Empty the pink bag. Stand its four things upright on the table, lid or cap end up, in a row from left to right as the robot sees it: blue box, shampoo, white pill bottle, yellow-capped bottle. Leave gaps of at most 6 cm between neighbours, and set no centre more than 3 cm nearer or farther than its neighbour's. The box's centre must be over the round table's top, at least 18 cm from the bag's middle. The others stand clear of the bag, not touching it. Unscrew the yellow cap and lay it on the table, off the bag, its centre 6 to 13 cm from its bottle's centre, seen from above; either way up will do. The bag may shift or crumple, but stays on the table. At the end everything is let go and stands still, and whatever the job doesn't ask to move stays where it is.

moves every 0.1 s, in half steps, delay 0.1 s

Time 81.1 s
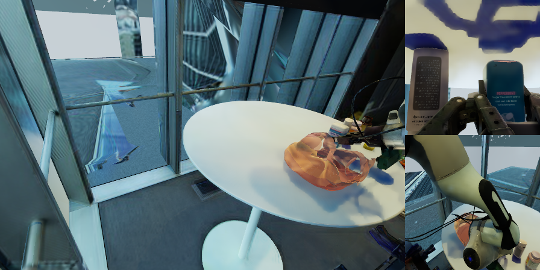C531 R645603424455553572415499448039e660469321

R498514507e464512512
R500516506e458514514
R497518505
R493518504
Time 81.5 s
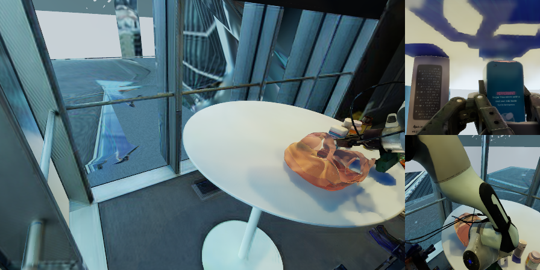C531 R645605424455552573415500448039e657471323

R495510505
R500504506e469508507
R502500506e472504504
hold
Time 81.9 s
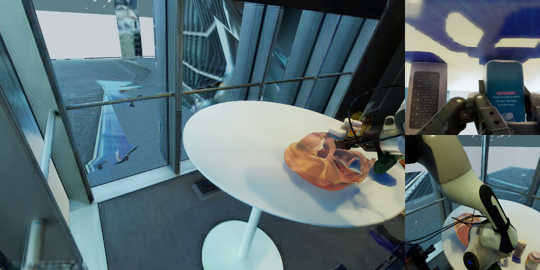C531 R645607425455552573415501447039e655472324

R497500503499506504490
R496500501499506504490
hold
hold
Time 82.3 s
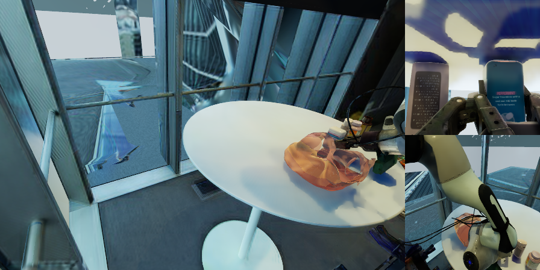C531 R645607425456552573414500448039e653472324

hold
hold
hold
hold
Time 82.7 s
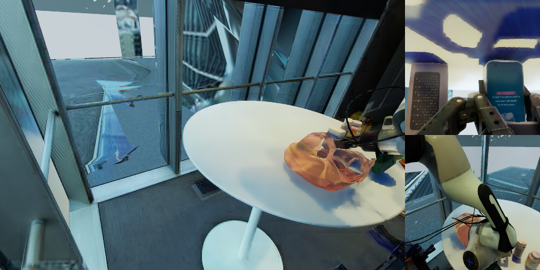C531 R645607425456552574414500449039e652473325

R501500496500500500520
R501500496500500500520
R501500496500500500520
R501498498500500500512e479500498
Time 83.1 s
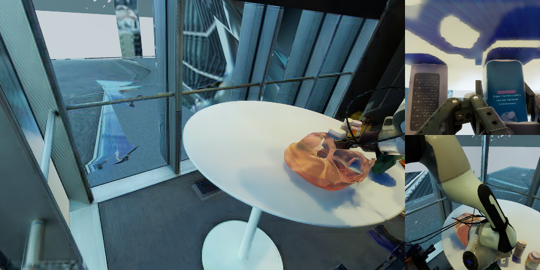C531 R645608425456552574414499449051e651473324

R508482490e478488487
R513470480
R517454464
R523440454
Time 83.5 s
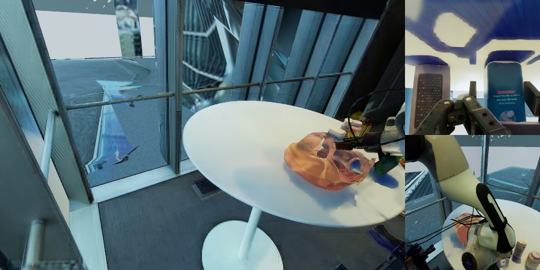C531 R646607424457552574414500449059e649472323

R525416447501498502529
R524400444501496502529e511422418
R522380444501496502526e514414401
R516368444501496502517
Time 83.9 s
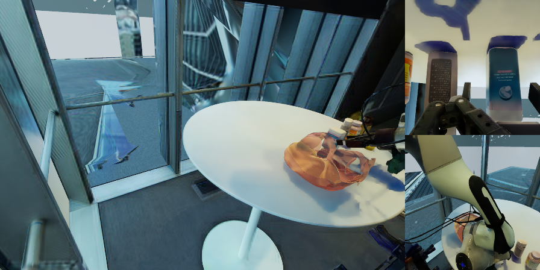C531 R651599418457552574413500450076e651465317

R504396455501496502507
R499430465
R497464474
R497486480
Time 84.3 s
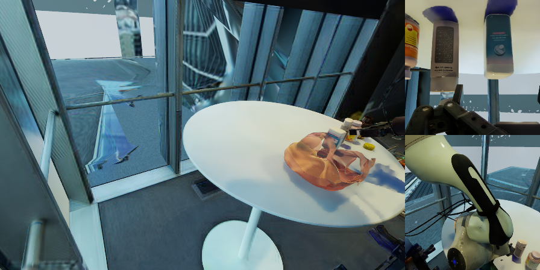C531 R653585414456550575414499450088e652457307

R498496486495498497500
R500496492496498495500
R501492496
R501490498
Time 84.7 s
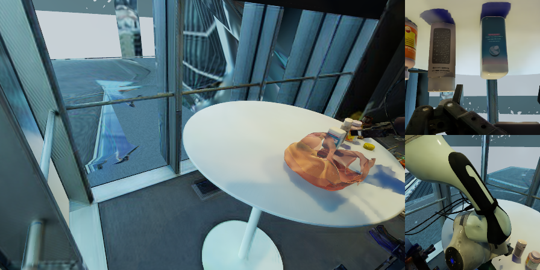C531 R652586412456551574414499449088e652456306

R499490498
R499496498
hold
hold
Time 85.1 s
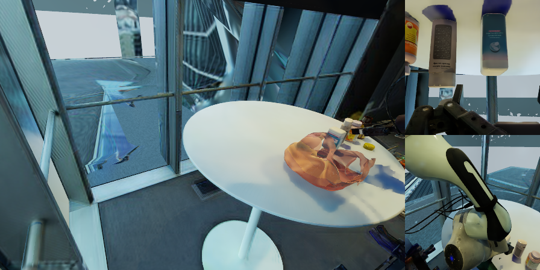C531 R653584412456552574414500449088e653455304

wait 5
R503502503
R503502503
R503502503
R503502503
R503502503
R503502503
R503502503
R503502503
R503502503
R503502503
hold
hold
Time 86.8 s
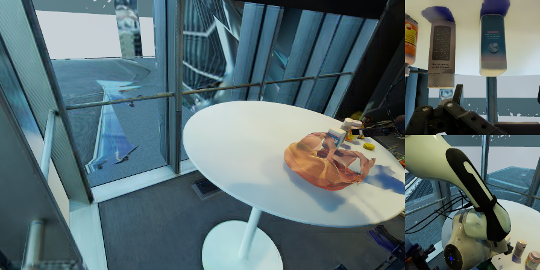C531 R652584412456552574414500449088e653455304

hold
hold
hold
hold
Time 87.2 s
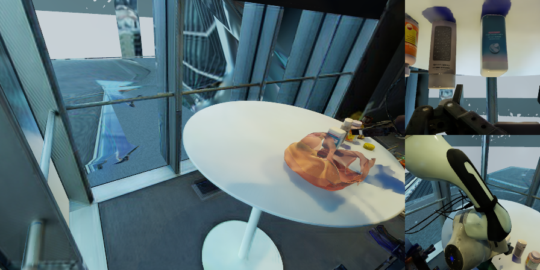C531 R652584412456552574414500449088e653455304

hold
hold
hold
hold
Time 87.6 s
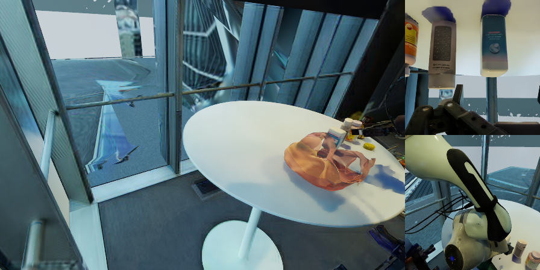C531 R652584412456552574414500449088e653455304

done
